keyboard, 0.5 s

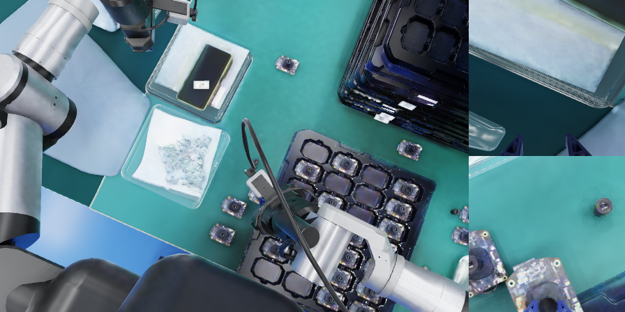R 67 935 87, -33 86 38, 75 0 66, 14. L -190 879 433, 10 99 0, 1 0 -100, 30. Camera 1002, 0 98 19, 100 0 0

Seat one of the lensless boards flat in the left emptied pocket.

R> d5 s68 q1 x14
